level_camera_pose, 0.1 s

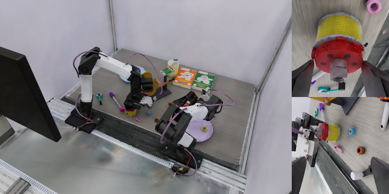R 182 850 827, -52 29 81, 54 84 5, 86. L -90 936 916, -1 100 2, -39 1 -92, 60. Camera 1006, 0 69 73, 100 0 0
R546713457448529581554584505086 L478734479499600502461501408060

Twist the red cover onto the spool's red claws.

R546713457448528581554584505087 L477741476496600495450494414018
